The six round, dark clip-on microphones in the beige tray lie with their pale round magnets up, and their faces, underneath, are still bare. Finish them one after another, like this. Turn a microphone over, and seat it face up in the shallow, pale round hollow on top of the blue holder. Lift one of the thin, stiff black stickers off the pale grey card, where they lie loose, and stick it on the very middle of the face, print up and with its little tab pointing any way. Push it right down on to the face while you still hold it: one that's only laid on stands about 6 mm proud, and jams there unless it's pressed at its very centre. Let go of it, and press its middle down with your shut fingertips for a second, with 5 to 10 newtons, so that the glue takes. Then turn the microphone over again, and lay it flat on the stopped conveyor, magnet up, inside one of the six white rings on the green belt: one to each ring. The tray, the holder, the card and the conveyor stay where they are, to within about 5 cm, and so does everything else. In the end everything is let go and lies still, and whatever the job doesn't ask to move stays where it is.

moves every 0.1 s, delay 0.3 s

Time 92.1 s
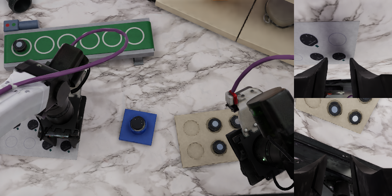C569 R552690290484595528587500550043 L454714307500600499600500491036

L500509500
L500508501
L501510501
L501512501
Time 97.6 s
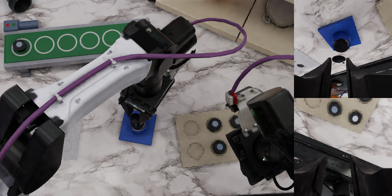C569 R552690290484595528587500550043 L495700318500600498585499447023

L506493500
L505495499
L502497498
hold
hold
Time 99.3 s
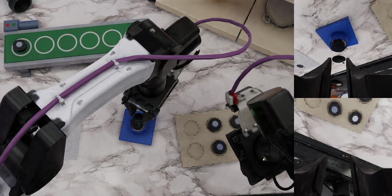C569 R552690290484595528587500550043 L497699317500600499584499446023

L497509501
L497508501
L496508500
L496508500
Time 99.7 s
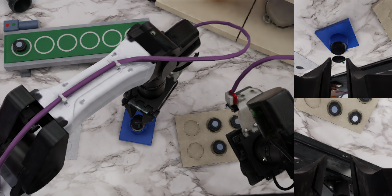C569 R552690290484595528587500550043 L496701317500600498584499446023

L497506500
L498503501
L499501502
hold
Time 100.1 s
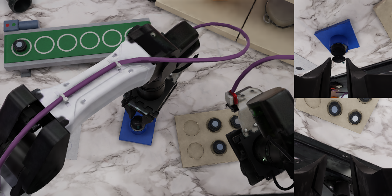C569 R552690290484595528587500550043 L496703317499600498584499446023

hold
hold
hold
hold
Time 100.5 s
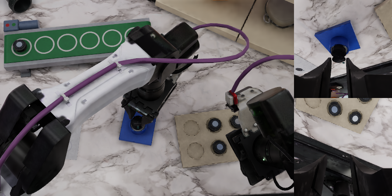C569 R552690290484595528587500550043 L496703317499600498584500446023

L500502500
L500504501
L500506501
L500507501
L501509501
L501510500
L501510500
L501511500
L502511501
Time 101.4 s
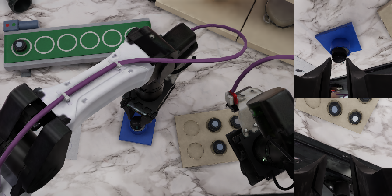C569 R552690290484595528587500550043 L495705318499600498584500446023

L501513500
L501513500
L501513500
L501513500
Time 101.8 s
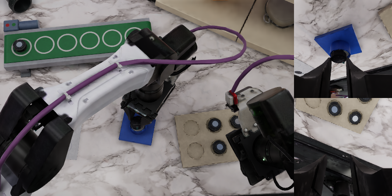C569 R552690290484595528587500550043 L495706318500600498584500446023

L501513500
L501513500
L501513500
L501513500
L501513500
L501513500
L501513500
L501513500
L501513500
L501513500
L501503500500500500525
L501493500500500500525
L501490500500501500522
L501487499
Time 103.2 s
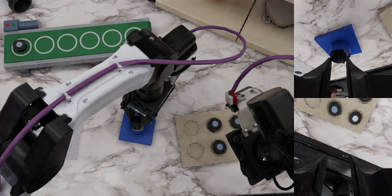C569 R552690290484595528587500550043 L495706318500600499584500446024

L502487500
L503488501
L503488501
L504489502
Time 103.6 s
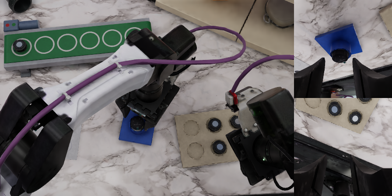C569 R552690290484595528587500550043 L495706317499600498584500446047

L504489502
L504489502
L504490502
L502493501
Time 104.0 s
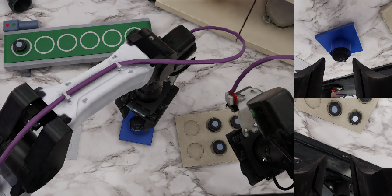C569 R552690290484595528587500550043 L495706317499600498584500446047

L501495499
L501497499
L501497499
L501497500
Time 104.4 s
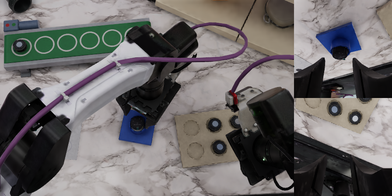C569 R552690290484595528587500550043 L496704318500600499584500446047

L502497500
L501498500
L501498500
L501498501
L501498500
L501498500
L501498500
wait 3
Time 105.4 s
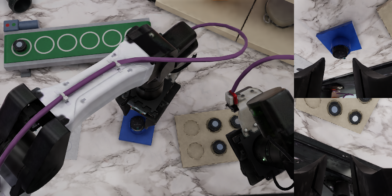C569 R552690290484595528587500550043 L495703318499600499584500445047

hold
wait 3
L501502500500499500460
L501503499500499500460
L500505499499499500464
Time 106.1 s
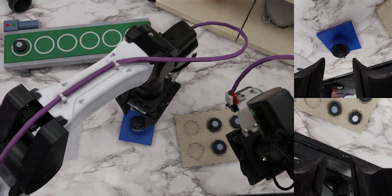C569 R552690290484595528587500550043 L495703318500600499584500445047

L500507499499499501492
L499510499
L499512498
L499517498
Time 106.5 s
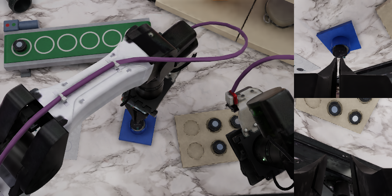C569 R552690290484595528587500550043 L496703318500600499584500445001

L498520497
L498524497
L498526498
L499522498
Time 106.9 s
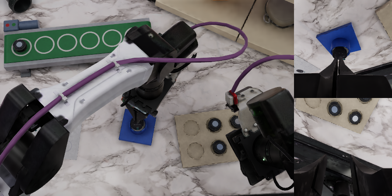C569 R552690290484595528587500550043 L496704318501600500584499445000

L499521498
L499520498
L499520498
L499520498
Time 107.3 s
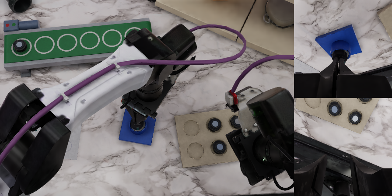C569 R552690290484595528587500550043 L496706318501600500584499445000

L499520498
L499520498
L499520498
L499520498
L499520498
L499520498
L499520498
L499515498
L499510498
L499504498
L499497498
L490487498499501501500
L483477498501503499500
R498500501 L470472497503505497500
R495500502 L459468495505508494500
R493500503500501500500 L454469498507509493500
